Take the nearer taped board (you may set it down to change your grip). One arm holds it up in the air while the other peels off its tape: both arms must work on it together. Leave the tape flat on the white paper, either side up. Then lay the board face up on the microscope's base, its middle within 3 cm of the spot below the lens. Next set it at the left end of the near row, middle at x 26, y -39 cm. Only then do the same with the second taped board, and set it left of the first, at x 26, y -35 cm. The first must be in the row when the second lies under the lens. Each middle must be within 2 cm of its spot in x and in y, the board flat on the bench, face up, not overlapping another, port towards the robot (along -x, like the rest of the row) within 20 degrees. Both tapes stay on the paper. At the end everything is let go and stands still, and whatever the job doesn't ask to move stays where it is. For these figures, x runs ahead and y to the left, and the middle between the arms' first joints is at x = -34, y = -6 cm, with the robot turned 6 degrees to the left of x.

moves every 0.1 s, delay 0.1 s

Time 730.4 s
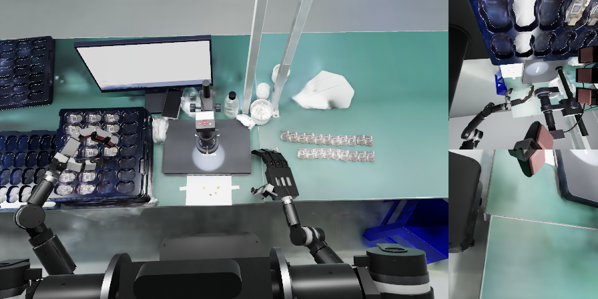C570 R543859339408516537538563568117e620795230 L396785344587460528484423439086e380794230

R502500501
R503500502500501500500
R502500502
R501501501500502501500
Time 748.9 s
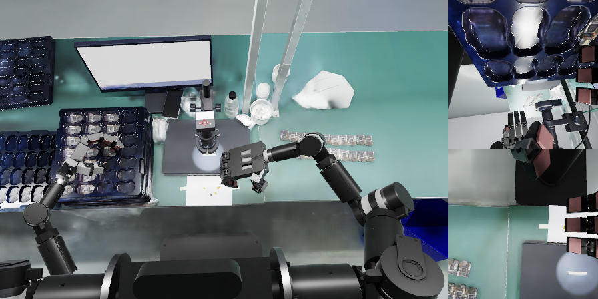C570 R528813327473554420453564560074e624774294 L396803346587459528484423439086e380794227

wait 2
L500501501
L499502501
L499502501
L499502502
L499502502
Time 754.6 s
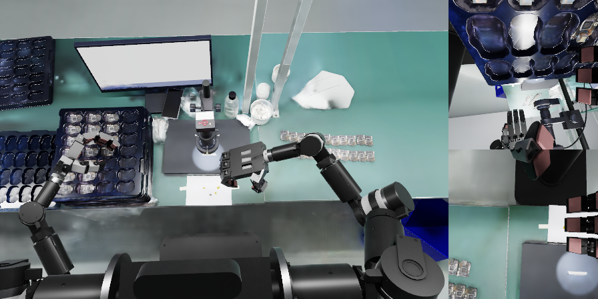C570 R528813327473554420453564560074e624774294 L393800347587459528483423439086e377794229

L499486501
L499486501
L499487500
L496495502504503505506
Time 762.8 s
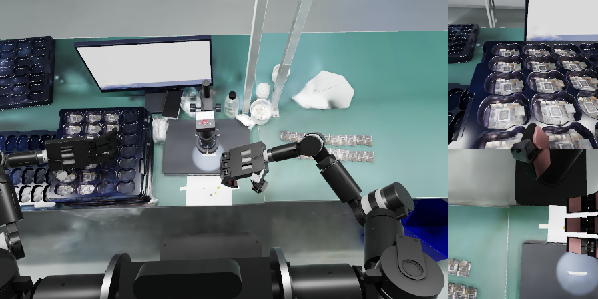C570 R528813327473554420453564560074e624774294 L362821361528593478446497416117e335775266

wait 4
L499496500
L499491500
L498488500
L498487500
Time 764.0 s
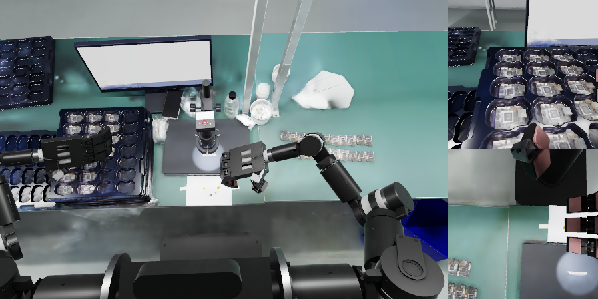C570 R528813327473554420453564560074e624774294 L361815360528593478446497416108e334774265

L499500500500500500510
L500500500500500500510
L500500500
hold
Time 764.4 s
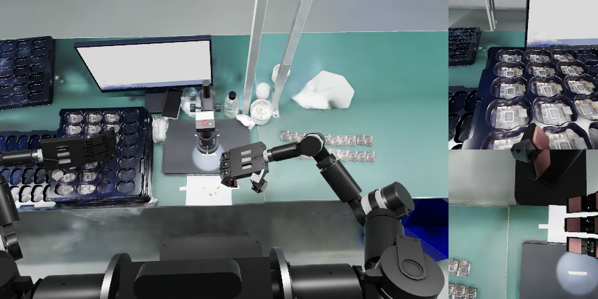C570 R528813327473554420453564560074e624774294 L360815360528593478446497416117e333774265

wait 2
L500501500
L500502500
L500503500
L499503500
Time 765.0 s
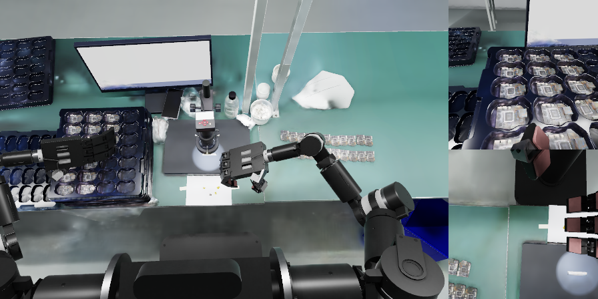C570 R528813327473554420453564560074e624774294 L360816360528593478446497416117e333774265

L500502500
L500502500
L500502500
L500503500
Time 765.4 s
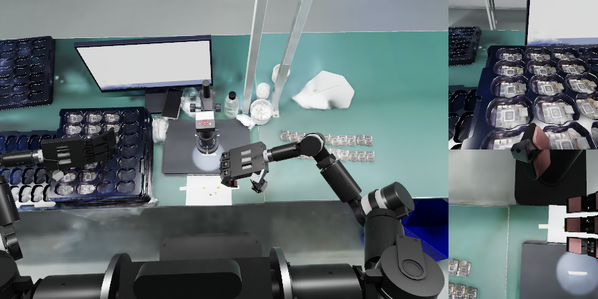C570 R528813327473554420453564560074e624774294 L360817360528593478446497416117e333775265

L499503500
L500502499
hold
hold
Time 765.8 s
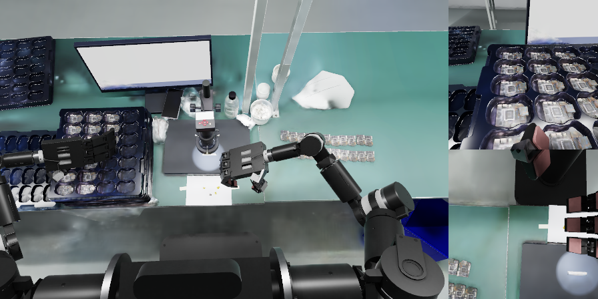C570 R528813327473554420453564560074e624774294 L360817360528593478446497416117e334775265

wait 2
L500502501
L501503501
L501502501
L501502501
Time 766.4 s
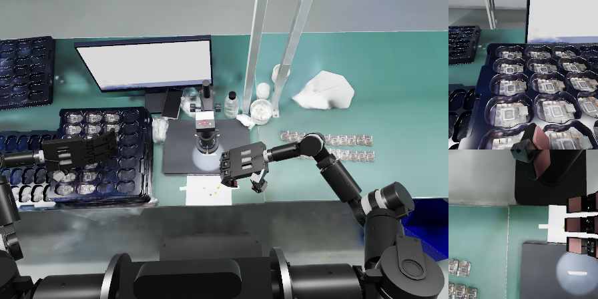C570 R528813327473554420453564560074e624774294 L360818360528593478446497416117e334775265

L501502501
L500502500
L500502500
hold
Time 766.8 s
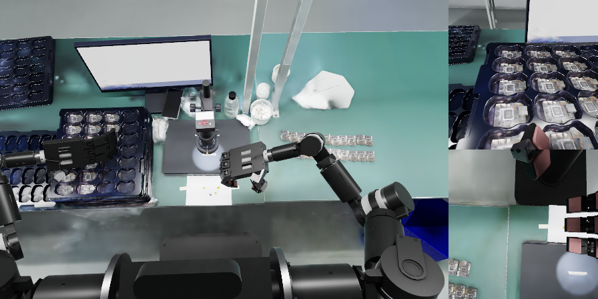C570 R528813327473554420453564560074e624774294 L360819360528593478446497416117e334775265

L501502500
L501502500
L501502500
hold
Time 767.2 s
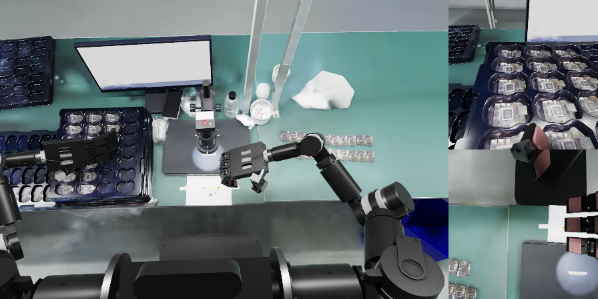C570 R528813327473554420453564560074e624774294 L361820361528593478446497416117e334775265

L501502500
L501503500
L501502500
L501502500
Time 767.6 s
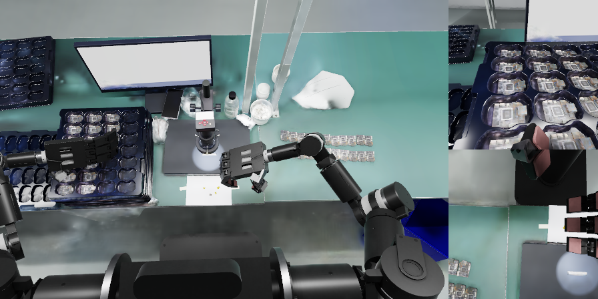C570 R528813327473554420453564560074e624774294 L361820361528593478446497416117e335775265

L500503500
L500502499
hold
hold
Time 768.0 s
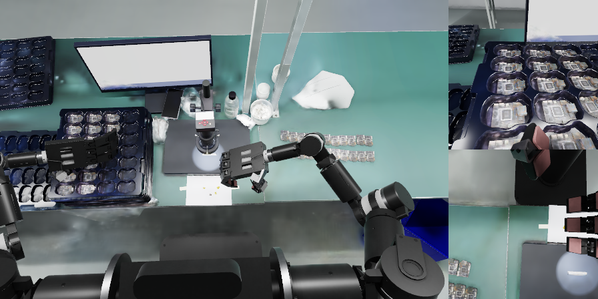C570 R528813327473554420453564560074e624774294 L361821361528593479446497416117e335775265

hold
L499502500
L499502500
L499502500
L498502501
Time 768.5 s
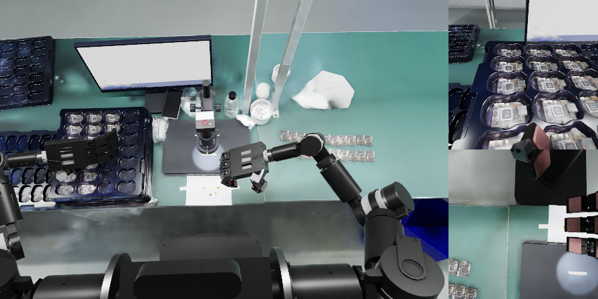C570 R528813327473554420453564560074e624774294 L361821361529593479446497416117e335775266

L498501500
hold
L498500500
L498499500
L498498499
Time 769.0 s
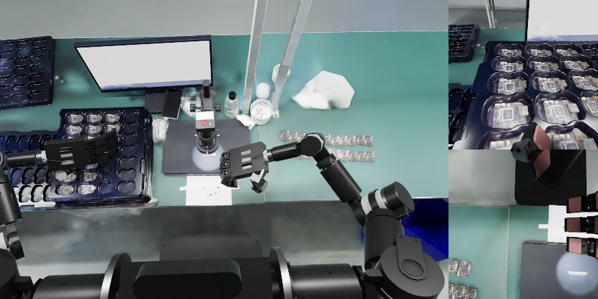C570 R528813327473554420453564560074e624774294 L361821361529593478446497416117e334775266

L498497499
L498497500
L498497500
L498496500
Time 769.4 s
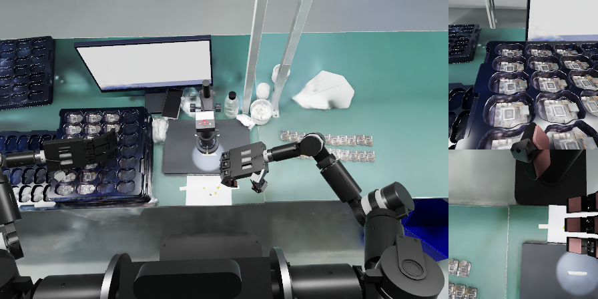C570 R528813327473554420453564560074e624774294 L360820361528593478446497416117e334774266

L498497500
L498496501
L497496501
L497496500
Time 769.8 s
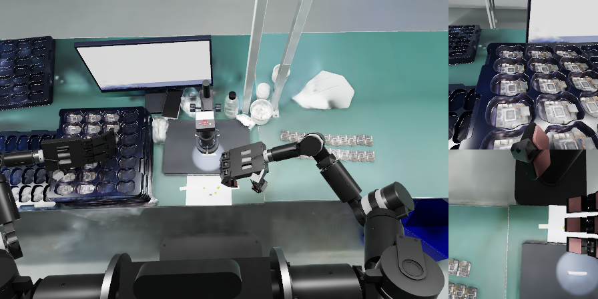C570 R528813327473554420453564560074e624774294 L359819361528593478446497416117e333774266

L498496500
L497495500
L497495500
L497496500
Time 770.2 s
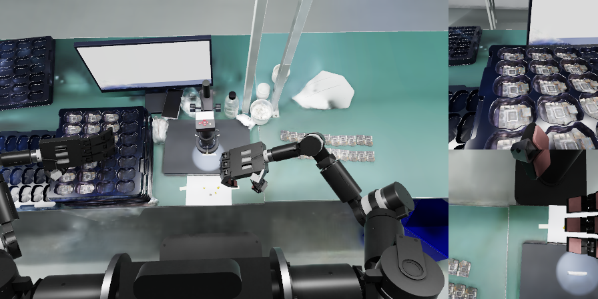C570 R528813327473554420453564560074e624774294 L358817361528593478446497416117e333773266

L497496500
L496496501
L496496501
L498498500
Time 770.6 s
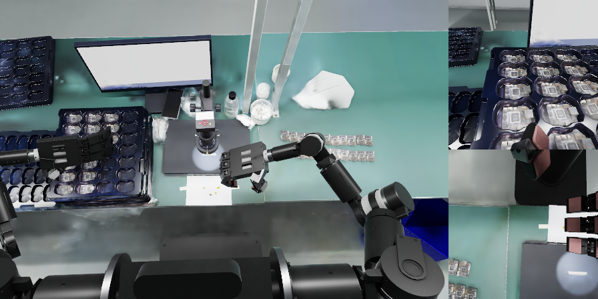C570 R528813327473554420453564560074e624774294 L357815361528593478446497416117e332773266

hold
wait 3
L497497500
L495494500
L494493500
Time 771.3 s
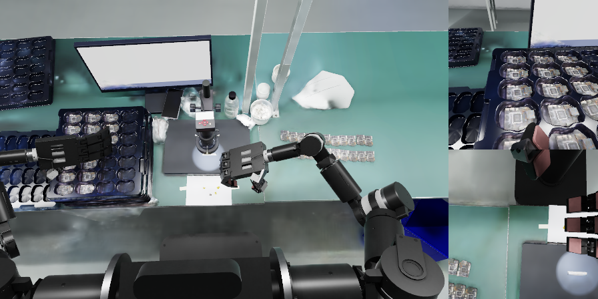C570 R528813327473554420453564560074e624774294 L356814361528593478446497416117e331772267

L494494500
L494494500
L494494500
L494495501
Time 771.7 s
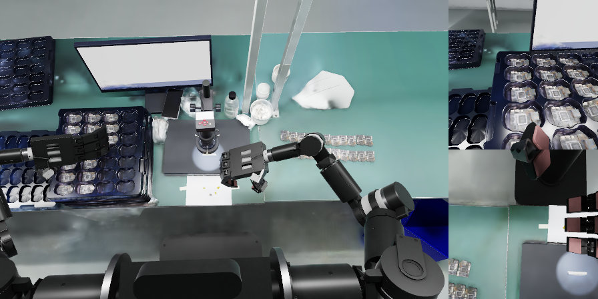C570 R528813327473554420453564560074e624774294 L353811360528593478446497416117e330771267

L494496501
L493496500
L493496500
L493496500
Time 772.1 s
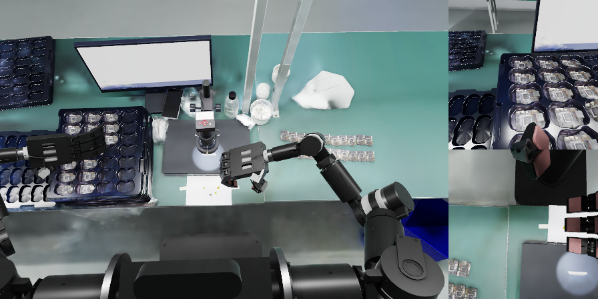C570 R528813327473554420453564560074e624774294 L351809360528593478446497416117e329770268

L493497500
L493497500
L493497500
L493498500
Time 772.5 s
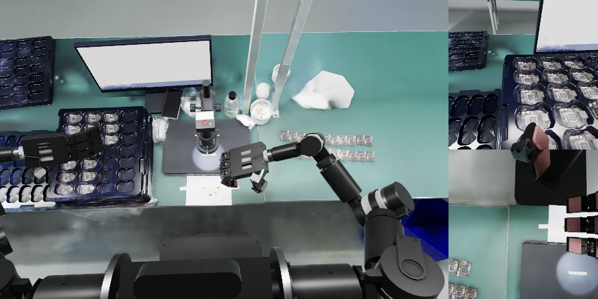C570 R528813327473554420453564560074e624774294 L348808360528593478446497416117e327768268

L492498500
L492498500
L493499500
L493499501
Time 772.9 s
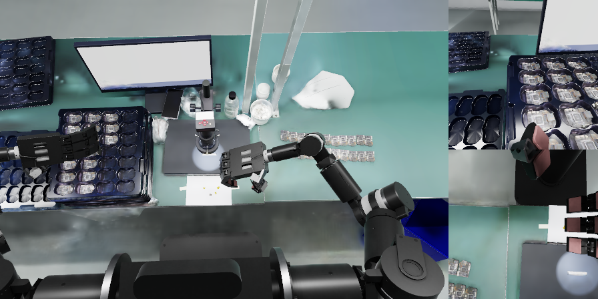C570 R528813327473554420453564560074e624774294 L344807360528593478446497416117e326767269

L493499501
L496496500
L499493500
L500490500
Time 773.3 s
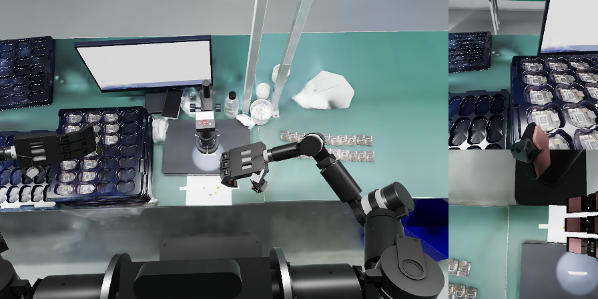C570 R528813327473554420453564560074e624774294 L342806360528593478446497416117e325766269

L500487500
L500490501
L500490501
L500487500
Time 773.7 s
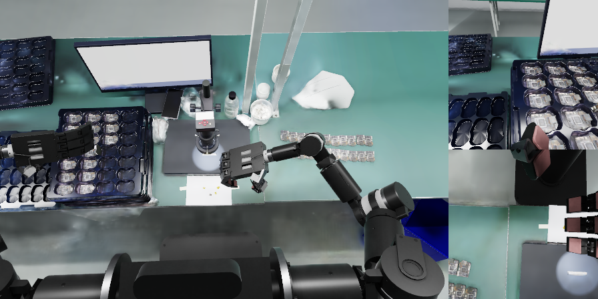C570 R528813327473554420453564560074e624774294 L342802360528593478446497416117e324765270

L499486500
L500490501
L500496501
hold
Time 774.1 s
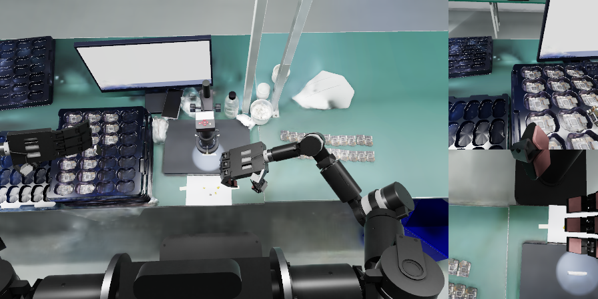C570 R528813327473554420453564560074e624774294 L342798360528593478446497416117e324765269

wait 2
L503499501506496497500
L507499502513492495500
L507503499513491494492
L508504498512491493492
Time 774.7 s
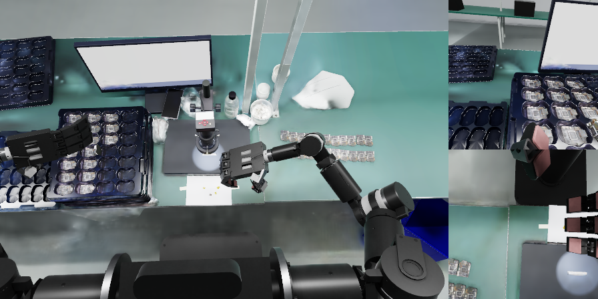C570 R528813327473554420453564560074e624774294 L344796362534594493453511412113e325770261

L508504498512491493496
L508505498511491492495
L509504499511491491496
L509504499511492491495
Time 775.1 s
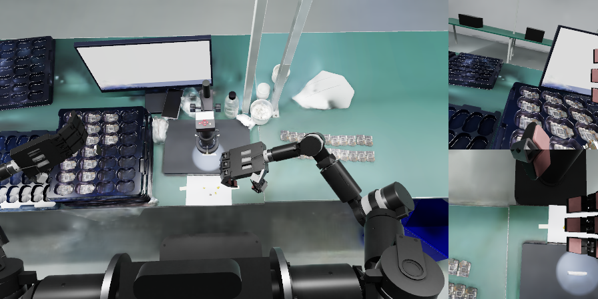C570 R528813327473554420453564560074e624774294 L347797362543589517468533411101e331779246

L509504499510491490500
L508504499508491489500
L509504500508491488492e523513482
L509504501508490488492
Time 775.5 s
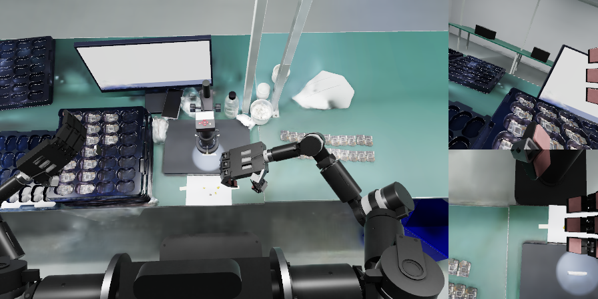C570 R528813327473554420453564560074e624774294 L350797363551577538487551415094e342786238

L508504500506491488500
L508504500506491487495
L509504500505490487492
L509503500503490487500
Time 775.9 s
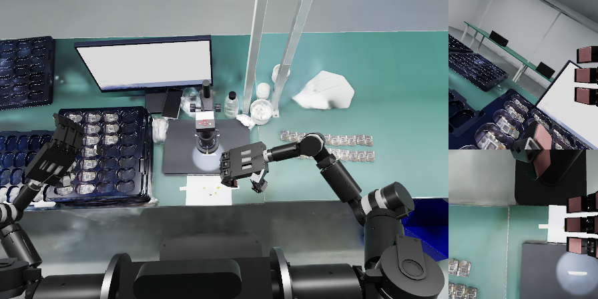C570 R528813327473554420453564560074e624774294 L353798363557562554509561421084e355791233

L509503501503491487496
L509504501502490487500e544505500
L509504501500490486500e546504500
L509503501500490486500
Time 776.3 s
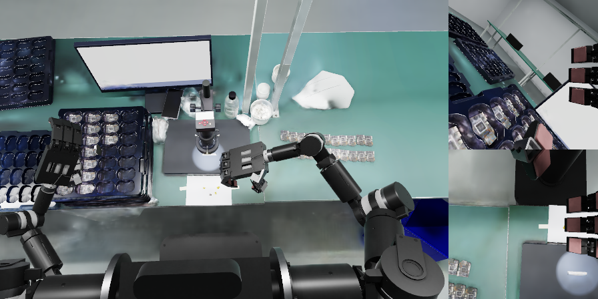C570 R528813327473554420453564560074e624774294 L356800364559548566533560427078e371793232

L509503501499490487492
L509503501498491487492
L509504501496491487500e544495500
L509504501495490487495e547493501
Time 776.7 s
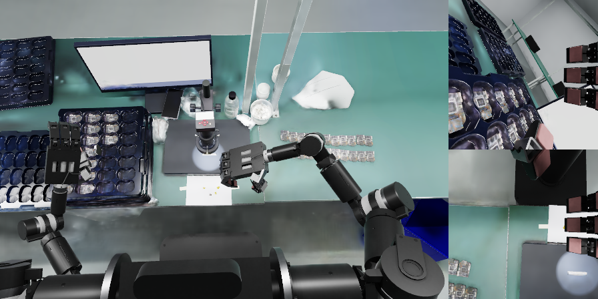C570 R528813327473554420453564560074e624774294 L360801365557537573555550433069e387793230

L508503501494490487492
L509503501493491487500
L510503501492491488496
L510503501491491489500
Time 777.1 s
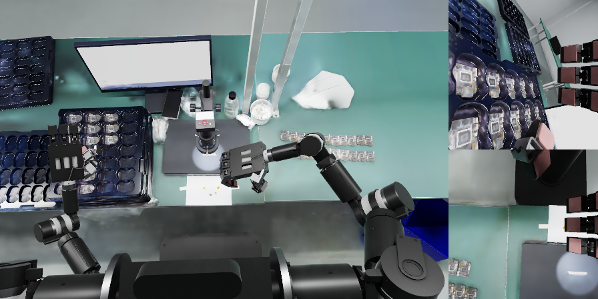C570 R528813327473554420453564560074e624774294 L363802366552534578573530439057e404790230

L509503501490492490500
L509503502489492490500
L509503502488492490492
L509502502488493491492e483509488
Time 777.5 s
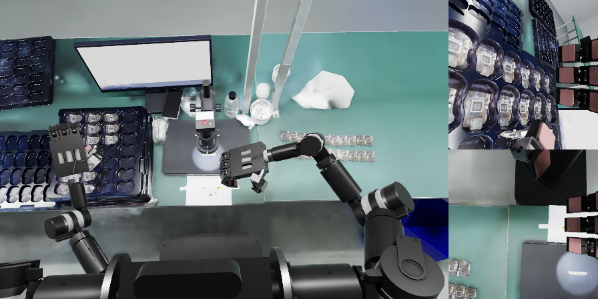C570 R528813327473554420453564560074e624774294 L366805366548538579584507446050e415786229

L509504501489493493500e483510492
L505501500493497498495
L504498502490497497500
L508503502485494493500
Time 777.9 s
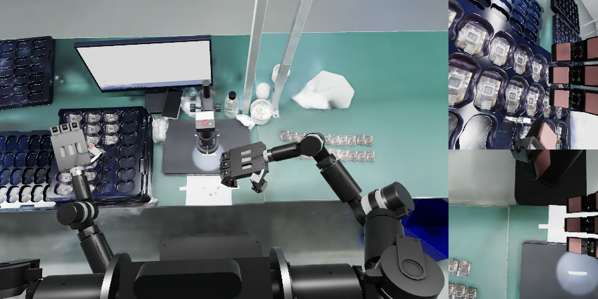C570 R528813327473554420453564560074e624774294 L369806367546544577588491453041e418784230

L507505502487498494500e521485524
L503497502492499498500e510492515
L501493502496499500500e506495509
L500496501
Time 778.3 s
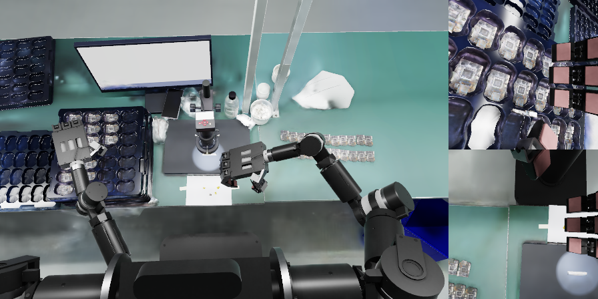C570 R528813327473554420453564560074e624774294 L371808367548550573588479457042e428778238

hold
hold
hold
L500499501e500500501
L498496503501500500500e499501501
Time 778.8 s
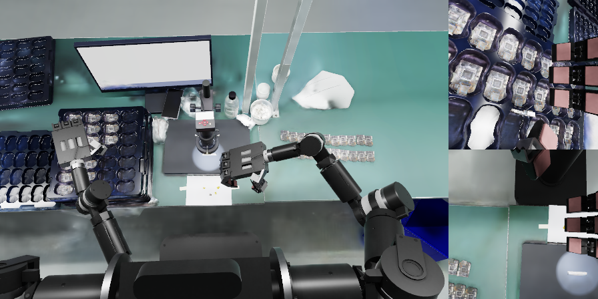C570 R528813327473554420453564560074e624774294 L371807367547550572588479457042e428778239

L496491505503499501500e497502501
L495486508505499502500e495503501
L494484509506499502500e493504501
L491479510508498502500e492505502
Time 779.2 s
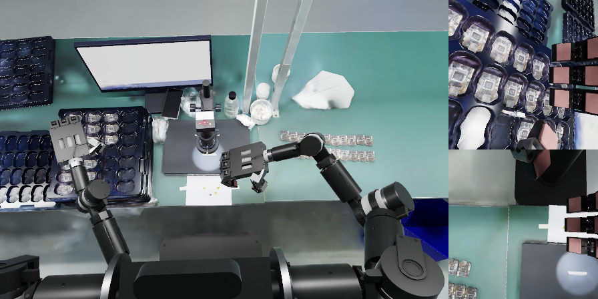C570 R528813327473554420453564560074e624774294 L369803370545547575589484457042e426779240

L490476511508497503500e490506502
L490475511509497502500e490506503
L488473510509497503500e487507503
L487473509509496502500e488507503
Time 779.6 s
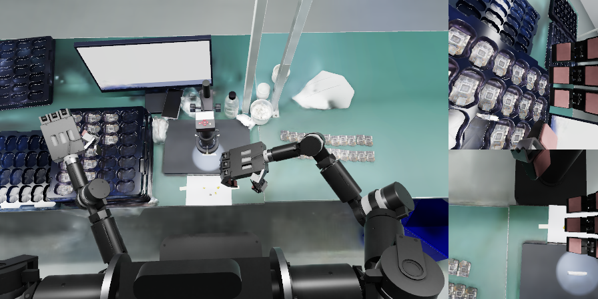C570 R528813327473554420453564560074e624774294 L364792374540539583591493459042e422782240

L487473508509495501500e486507503
L488473507509495500500e483509502
L489476505508495499500e482509502
L488480504507495499500e482508503
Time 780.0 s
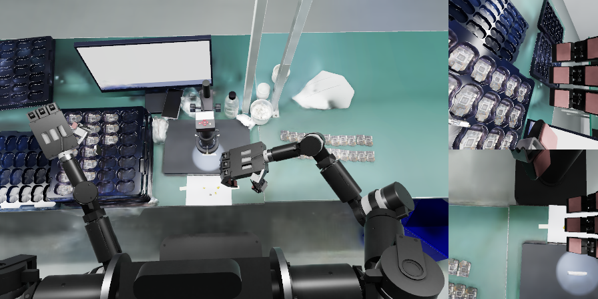C570 R528813327473554420453564560074e624774294 L359781377532529590594500467042e416785241

L489483503506495498500e481508504
L490488502504495498500e481507503
L492492501503496496500e480507503
L494497500500496496500e479507503
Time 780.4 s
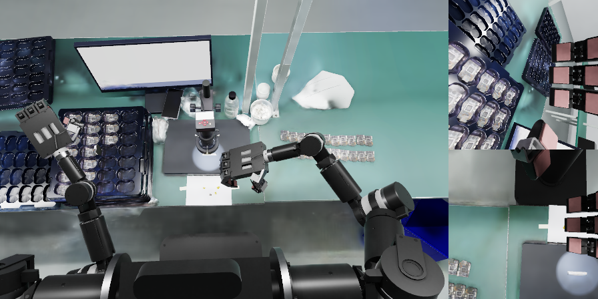C570 R528813327473554420453564560074e624774294 L354775378525521594597499474041e407788242

L497502501499497495500e479506503
L501507501497498495500e479506503
L503512500495499496500e479505502
L506515500494501495500e479505502
